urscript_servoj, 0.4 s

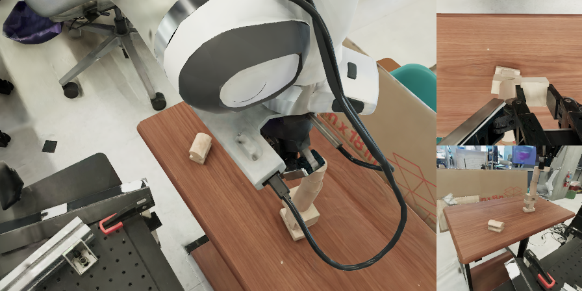R joints 2 -4 -3 -134 0 132 -6, 504 -12 217, 3 1 -100, -7 100 1, 29. Camera 274 -253 733, 28 49 -82, 87 -50 0
servoj([0.0272, -0.0738, -0.0551, -2.3357, -0.0050, 2.3028, -0.0971])
rq_move(170)

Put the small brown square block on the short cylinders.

servoj([0.0145, 0.0019, -0.0706, -2.1176, -0.0128, 2.1377, -0.2518])
rq_move(255)
